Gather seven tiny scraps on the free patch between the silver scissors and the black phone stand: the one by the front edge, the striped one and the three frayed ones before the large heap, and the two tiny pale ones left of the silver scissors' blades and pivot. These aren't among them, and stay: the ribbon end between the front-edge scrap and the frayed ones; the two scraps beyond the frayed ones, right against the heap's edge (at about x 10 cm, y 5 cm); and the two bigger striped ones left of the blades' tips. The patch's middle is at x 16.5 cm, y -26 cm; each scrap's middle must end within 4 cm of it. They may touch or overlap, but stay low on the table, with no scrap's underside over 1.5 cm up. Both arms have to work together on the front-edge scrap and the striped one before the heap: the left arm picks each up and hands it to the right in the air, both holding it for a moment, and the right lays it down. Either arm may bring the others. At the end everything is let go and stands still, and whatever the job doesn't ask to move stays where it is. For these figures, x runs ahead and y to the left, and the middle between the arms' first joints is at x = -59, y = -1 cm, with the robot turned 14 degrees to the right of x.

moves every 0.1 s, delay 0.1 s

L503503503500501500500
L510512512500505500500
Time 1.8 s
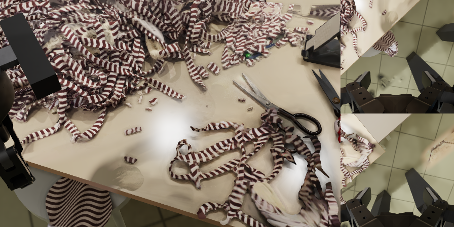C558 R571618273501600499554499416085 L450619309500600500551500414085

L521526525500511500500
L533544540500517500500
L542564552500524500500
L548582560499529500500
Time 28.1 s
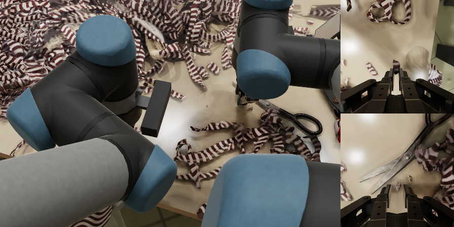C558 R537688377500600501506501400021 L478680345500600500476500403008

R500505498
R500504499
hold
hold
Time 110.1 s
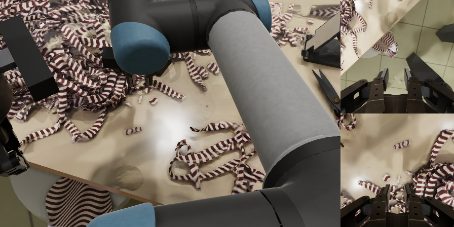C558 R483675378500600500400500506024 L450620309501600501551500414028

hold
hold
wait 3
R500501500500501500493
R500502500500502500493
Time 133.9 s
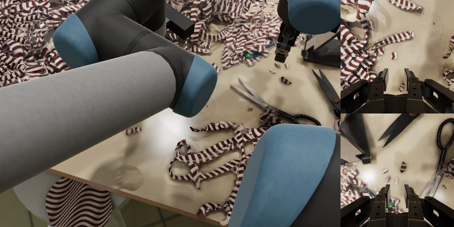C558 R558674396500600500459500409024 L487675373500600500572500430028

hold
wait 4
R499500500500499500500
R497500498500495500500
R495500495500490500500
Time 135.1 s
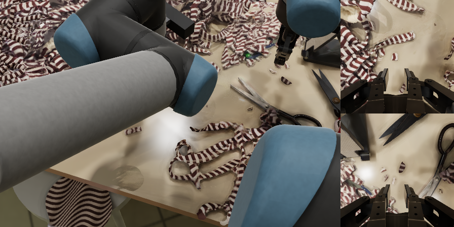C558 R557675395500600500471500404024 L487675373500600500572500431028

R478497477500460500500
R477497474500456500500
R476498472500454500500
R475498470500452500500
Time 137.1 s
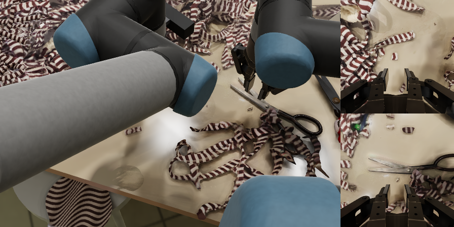C558 R541675372500600500578500437024 L487675373499600500572500430028

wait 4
R501502501 L501501500
R501503501 L501502500
R501504501 L501503500500501500500
R500505501 L501504501
R500505500 L501505501500502500500
R500506500 L500505501
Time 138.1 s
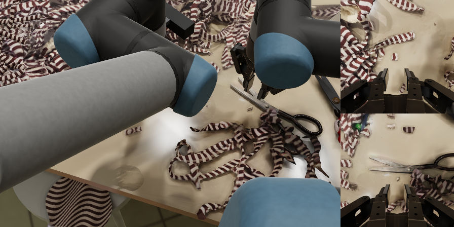C558 R541675372500600500578500437024 L487675373500600500572500430028

R500507500 L500506500
R500507500 L500506500500502500500
R500508500 L500506500
R500508500 L500506500
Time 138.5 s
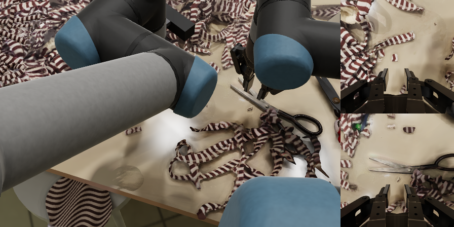C558 R541675373500600501578501437024 L487676374500600500571500429028

R500508499 L500506501500502500500
R500508499 L500506501
R500508499 L500506501
R500509499 L500506500
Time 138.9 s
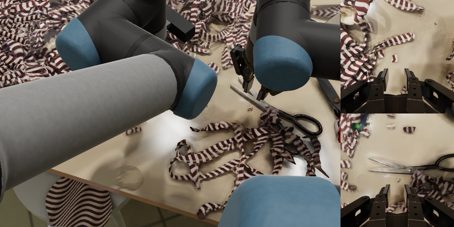C558 R541676373500600501578501437024 L487677374500600500570500428028

R500509500 L500506500500502500500
R499509500 L499506500
R499508500 L499506500
R499508499 L499506501
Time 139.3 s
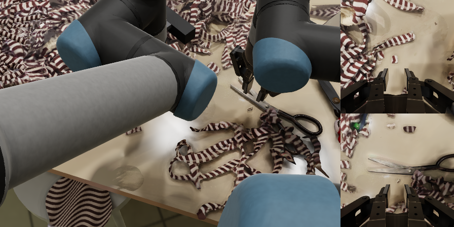C558 R541677373500600501578501437024 L488678374500600500569500427028

R500508499 L500506501499502500500
R500508499 L500506501
R500509499 L499506501
R500509499 L499505501
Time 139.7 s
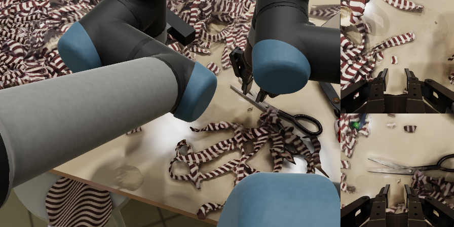C558 R541678373500600501578501437024 L488679374500600500568500426028

R500509499 L499505501500502500500
R500508500 L500504502
R500508500 L500504502
R500508500 L499505501
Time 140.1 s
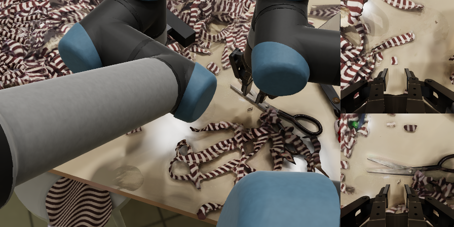C558 R541679373500600501578501437024 L488680374500600500567500426028

R500508499 L499505501
R500508499 L499505501
R500508499 L499506500
R500508499 L499506500
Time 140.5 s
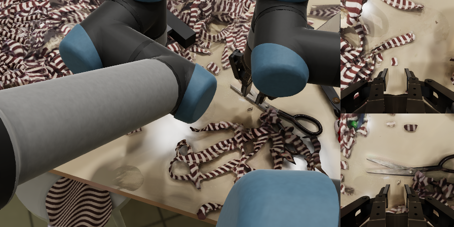C558 R541680373500600501578501437024 L488681374500600500566500425028

R500509499 L498506500
R500509499 L498506500
R500509499 L499506500
R500509500 L499506500
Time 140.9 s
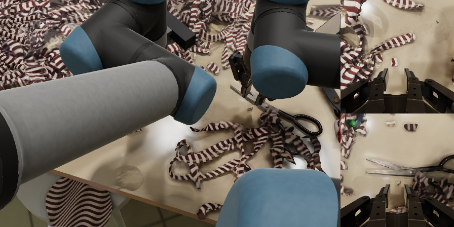C558 R541681373500600501578501437024 L488682374500600500566500425028

R500509500 L499506500
R500508500 L499506500
R500508499 L498506500
R500508499 L498506500
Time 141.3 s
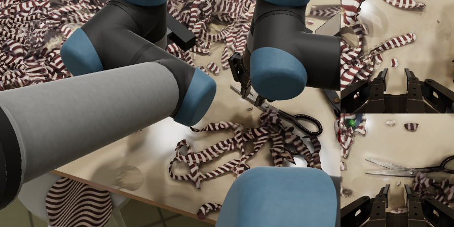C558 R541682373500600501578501437024 L488683374500600500566500425028

R500509499 L498506500
R500509499 L499506500
R500509499 L499506500
R500509499 L499506500
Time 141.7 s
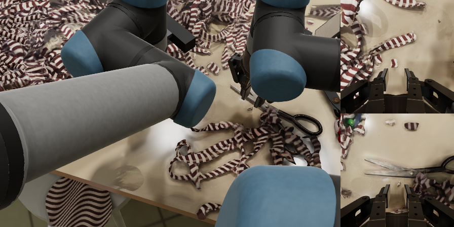C558 R541683373500600501578501437024 L488684374500600500566500425028

R500508499 L499506500
R500508499 L498506500
R500508499 L498506500
R500509499 L498506500
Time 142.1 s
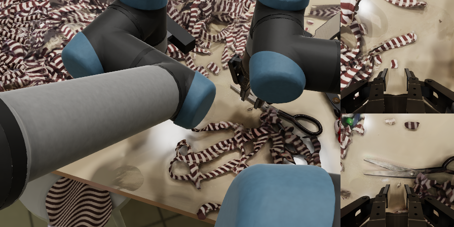C558 R541684373500600501578501437024 L488685374500600500566500425028

R500509499 L499506500
R500509499 L499506500
R500509499 L499506500
R500509499 L498506500
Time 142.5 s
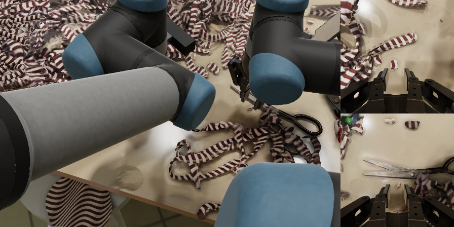C558 R541685373500600501578501437024 L488686374500600500566500425028

R500509499 L498506500
R500508499 L498507500
R500508499 L499507500
R500508500 L499506500
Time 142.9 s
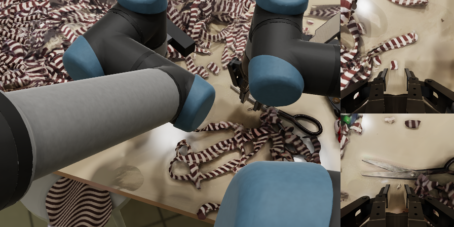C558 R541686373500600501578501437024 L488687374500600500566500425028

R500509500 L499506500
R500508499 L498505500
R500508499 L498506500
R500508499 L498506500
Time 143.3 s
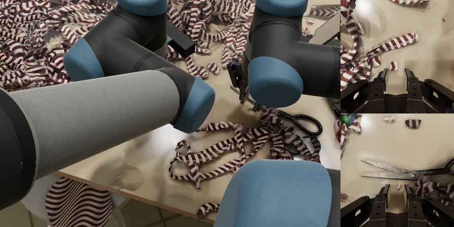C558 R541687373500600501578501437024 L488688374500600500566500425028

R500507499 L499505500
R500507499 L499505500
R500507499 L499504500
R500506499 L498504500
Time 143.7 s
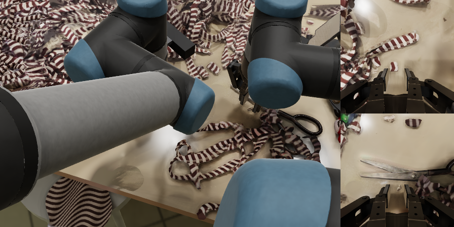C558 R541688373500600501578501437024 L488689374500600500566500425028

R500506499 L498503500
R500506499 L498503500
R500505499 L498503500
R500505499 L499502500
R500503500 L499502500
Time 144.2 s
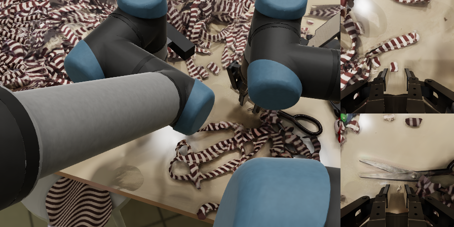C558 R541688373500600501578500437024 L488689374500600500566500425028

hold
hold
hold
hold
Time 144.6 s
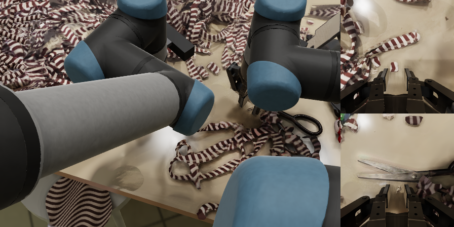C558 R541689372500600500578500437024 L488690374500600500566500425028

hold
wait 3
R500499500500500500479 L500500500500500500480
R500499500500500500479 L500500500500500500480
R500499500500500500479 L500500500500500500480
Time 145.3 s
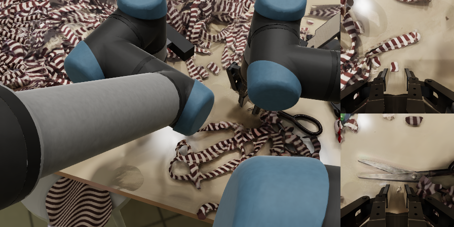C558 R541689372500600500578500437024 L487690374500600500566500425028

hold
R500499500500500500490 L500500500500500500494
L500500500500500500495
L500500500500500500495
